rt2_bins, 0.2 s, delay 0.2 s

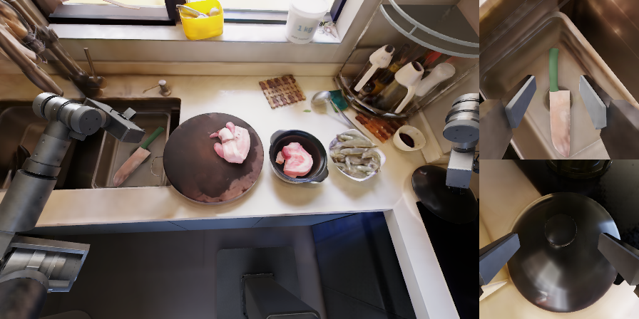R 412 -547 82, -37 -55 -75, -83 56 0, 76. L 649 485 29, 41 -14 -90, -58 -80 -14, 42. Camera 249 172 654, 40 -6 -92, -4 -100 5

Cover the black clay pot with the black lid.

0 125 124 122 128 128 129 33 128 128 128 128 128 128 120
